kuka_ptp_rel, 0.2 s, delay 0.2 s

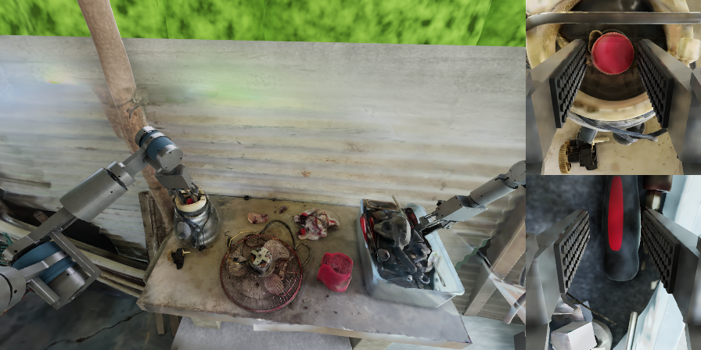R joints 146 -50 -94 -50 40 100 -20, 559 -571 122, 24 15 -96, 3 -99 -15, 37. L joints -138 -85 135 -77 -23 93 -42, 654 270 188, 34 0 -94, 0 -100 0, 35. Torso joints 276. Base. Camera 51 0 799, 78 0 -63, 0 -100 0

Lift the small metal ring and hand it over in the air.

R: PTP_REL {A1 3.92, A2 0.67, A3 -0.02, A4 -1.97, A5 -0.38, A6 5.41, A7 1.35}
R: GRIP(36.9)
L: PTP_REL {A1 -0.90, A2 0.10, A3 -0.29, A4 -2.71, A5 -0.84, A6 3.09, A7 -0.50}
